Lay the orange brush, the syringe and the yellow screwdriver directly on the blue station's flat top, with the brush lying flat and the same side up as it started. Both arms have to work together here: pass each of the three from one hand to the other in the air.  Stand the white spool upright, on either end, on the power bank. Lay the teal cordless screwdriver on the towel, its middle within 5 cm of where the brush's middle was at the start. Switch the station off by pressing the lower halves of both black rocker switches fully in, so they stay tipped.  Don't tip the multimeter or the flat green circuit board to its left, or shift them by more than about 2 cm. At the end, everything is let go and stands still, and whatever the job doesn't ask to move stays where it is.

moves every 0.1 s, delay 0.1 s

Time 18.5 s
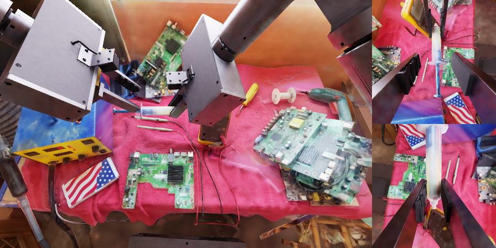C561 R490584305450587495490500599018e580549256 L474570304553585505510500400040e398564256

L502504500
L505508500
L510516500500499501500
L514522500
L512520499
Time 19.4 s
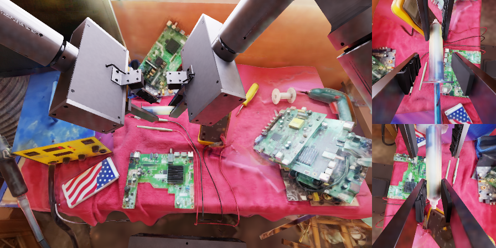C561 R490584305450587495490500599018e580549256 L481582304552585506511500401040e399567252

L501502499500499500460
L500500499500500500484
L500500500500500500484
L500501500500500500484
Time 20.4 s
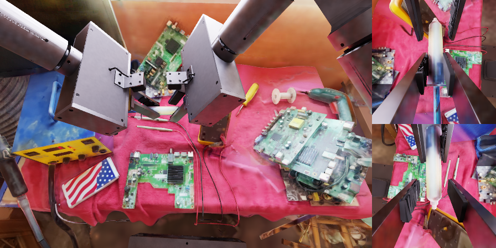C561 R490584305450587495490500600037e580549256 L481583304552585506511500401017e399567252

hold
R503494501
R507488501
R518482504499505500506 L494500499
R528478507498509499506 L488500498500499499490
R540489512496521498500 L473501497501499498490
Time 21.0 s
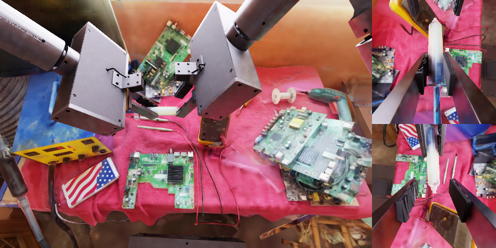C561 R498577306451587497497502600043e584551256 L479583304553585507512500401017e396569251

R549501515493532498500e520526488 L461502495501498498490
R553507514492534498500e519527485 L449503493500498497490
R551507514492534498500 L441503492500498496490
R549509515493534498500 L438503492501497496490
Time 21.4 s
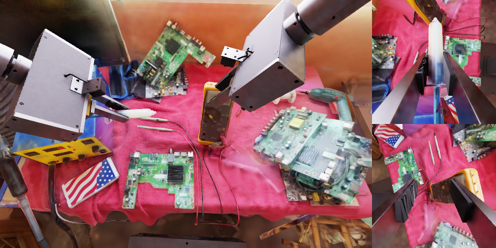C561 R519578311456589511546512588043e592559253 L458583302557582508514500401017e383575246

R547510516493534498500 L438503492501497496490
R542513517492535498500 L438504492501497496490
R537516518492535498500 L438504492501497497490
R531521520492534498500 L446503493500497497490
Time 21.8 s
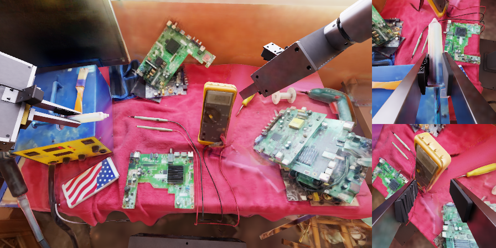C561 R538583318467592521584519550043e597563250 L431585299561578512518501402011e366581238

R527526523492534498500 L454502494500498497489
R519532525492534498500 L469501496500499498490
R513536527492533498500 L481501497500499499487
R506539529492533497500 L492501499501500500484
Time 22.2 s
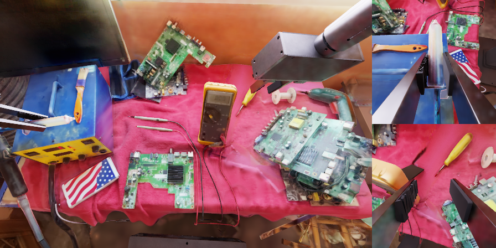C561 R548597329482595524598519499043e594562250 L417585298563576513521500402017e356583233

R502542530492534497500 L498500500501500500484
R500537526493530498500 L500500500500500500484
R500531522494526499500
R499521515496517499500
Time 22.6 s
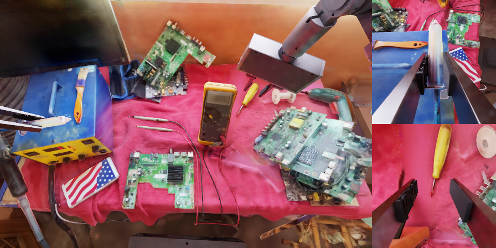C561 R550614341495598519587514453043e588555254 L417585298563576513521500402017e355583233

R499512509497510499500
R500505505499505500500
hold
hold
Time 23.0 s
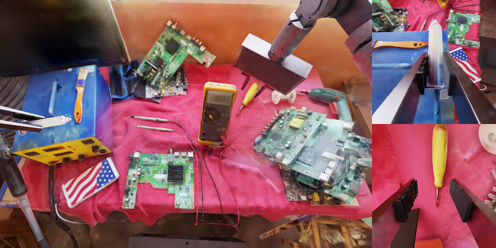C561 R549617343497598517583512445043e586550258 L417585298563576513521500402017e355583232

hold
hold
R500506499 L500507500501500499490
R500512499 L500514500501501498490
R500522499 L499519499
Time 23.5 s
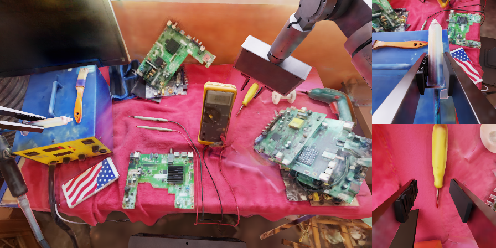C561 R549619343497598517583513445043e586550257 L417588298564575514520501402017e354584230

R500529499 L500521500
R501524498 L500517500
R501517499 L500511499
R500512500 L499505499500500500517
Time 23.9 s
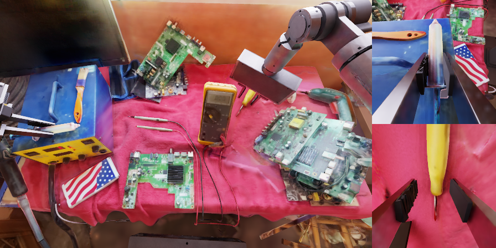C561 R549629343497598517583512445043e586551257 L417595298565575514520500402017e354586226

R500509500 L499502500500500500517
R500505500500500500460 L500500500501500500508
R500501499500500500460
R500500500500500500482
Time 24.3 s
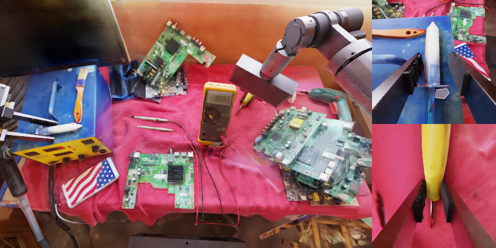C561 R549631343497598517583512445019e586551257 L417595298565575514520501402034e353586225

R500500500500500500483
R500500500500500500483
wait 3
R500493500 L499493500
R500486500 L498486500
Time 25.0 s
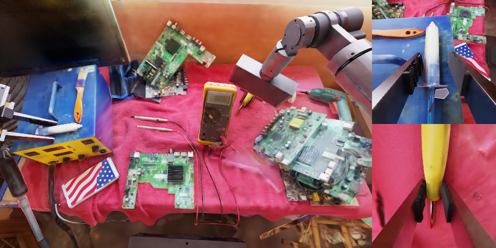C561 R549630343497598517583512445019e586551257 L417594298565575514520501402034e354585227

R500472498500498500490 L499468500
R500460496501496500490 L500453500500500501500
R499452488504482502490 L528462507499504506515
R498449480506469503490 L555476512499507510515
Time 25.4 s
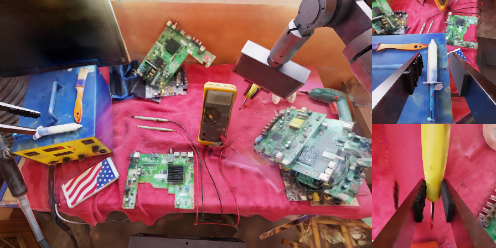C561 R549613340493598518590514458019e588554255 L421580298562578511518500402044e359580239

R498450477506467503490 L565481513499508510505
R496451475506467503490 L566483512499508510500
R488457473506466504490 L566484512499508510500
R481464471506466504490 L567484512499508510500
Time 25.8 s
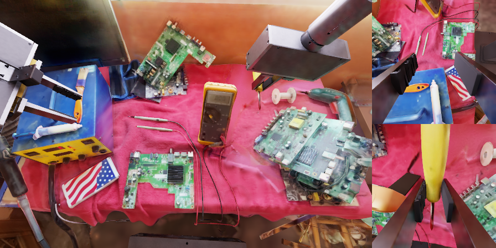C561 R545593329478595520597521510019e593560252 L449573302549587503505501400049e380567257

R474474470507467503490e496503495 L560485511499507509500
R469481470507466503490e493502495 L552487510499506509500
R461487467506466504490 L536491506500504506500
R457491467506466503490 L522493504500503503500
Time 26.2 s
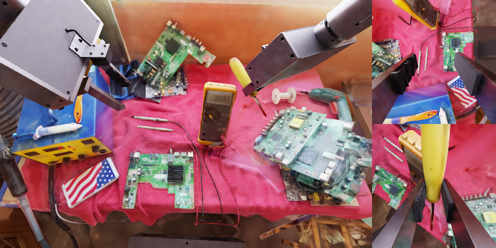C561 R531583316464592514578522559019e591561251 L471568305539592499497500400049e398554266

R457496469506466503490 L510497502
R458497472506466503490 L503499500
R456500476505468503490
R453501479505470503490
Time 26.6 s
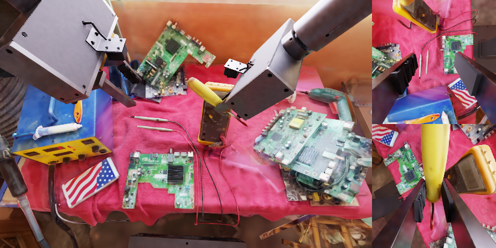C561 R512583304456590501537517591019e585558251 L473568306537593498495500400049e401550267

R454505491505473503490
R457509502504475502490
R471507504503483501490
R483504503502490501490
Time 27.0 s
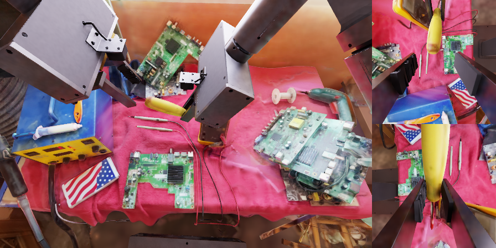C561 R495586304455589491503512599019e577551253 L473568306537593498495500400049e401550267

R492502502501495501490
R498499500e494498497
Re495500497
hold
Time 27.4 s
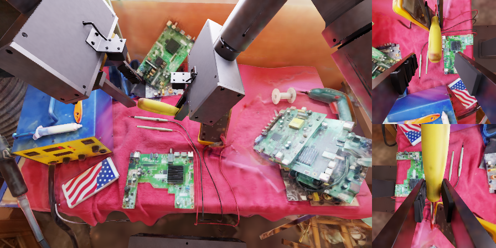C561 R493586304454588490499511599019e575548254 L473568306537593498495500400049e401551267

hold
hold
hold
hold
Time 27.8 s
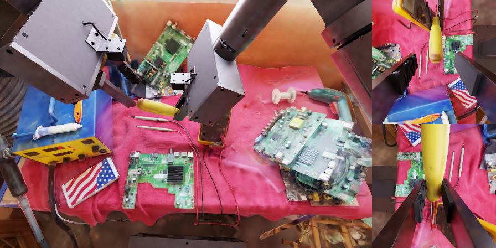C561 R493586304454588490499511599019e575548254 L473568306537593498495500400049e401551267

L502504500
L504508500500500501500
L508516500500500503500
L511521500500501503500
L510520499
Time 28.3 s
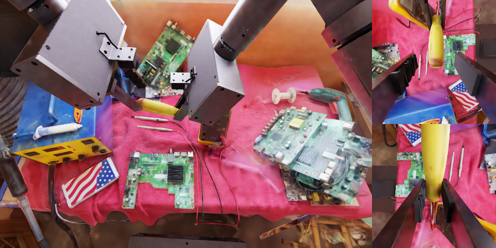C561 R493586304454588490499511599019e575548254 L476574306535594498495500400049e402552265

L507517499
L504513500
L503510500
L502506500500500501460
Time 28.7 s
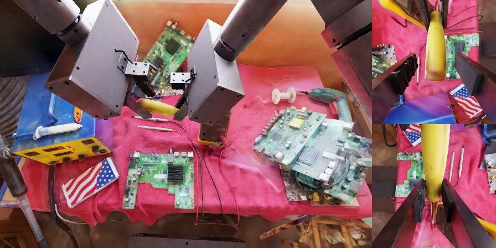C561 R493586304454588490499511599019e575548254 L479580305534594498495500400049e403553264

L501502500500500501460
L500500500500500500474
L500500500500500500478
L500500500500500500478
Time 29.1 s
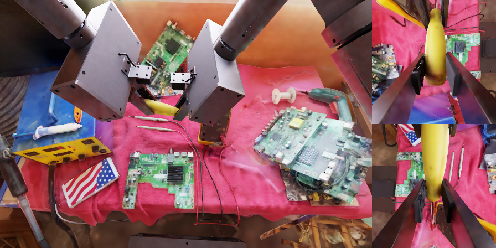C561 R493586304454588490498510599019e575548254 L479580305534594498495500400023e403553263

L500500500500500500478
R500500500500500500521
R500500500500500500521
R500500500500500500510
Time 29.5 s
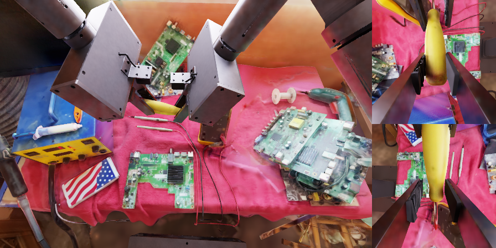C561 R493586304454588490498511599039e575548254 L479580305534594498495500400022e403553263

hold
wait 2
R502495501
R505489502
R517482507500504499540 L495499500500496499490
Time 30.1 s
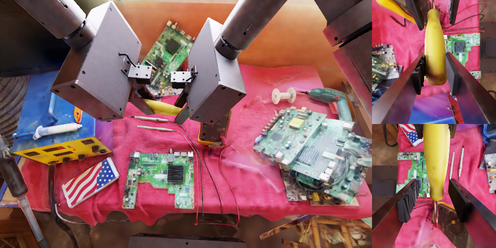C561 R494584304454588490498511599039e576548255 L479580305534594498495500400022e402555263

R528477512499507499540 L489498501501493499490
R541491522499516497516 L476498501503485498490
R551506530500525496500e523519497 L466496502505478497490
R556512530499527495500e524522494 L457496502506472496490
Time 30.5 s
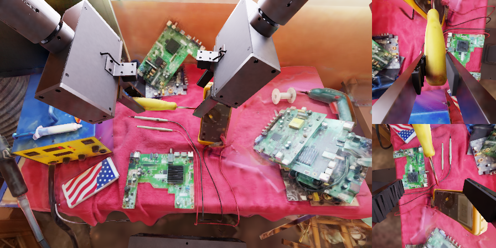C561 R511580312457590500523511597079e583551256 L469578307536593510518504402022e397561259

R555513529498527496500 L450495502506467495490
R555515530499527496500 L448497501507467495490
R555517529499526495500 L448498501507467496490
R554519528499527495500 L448501501506467496490
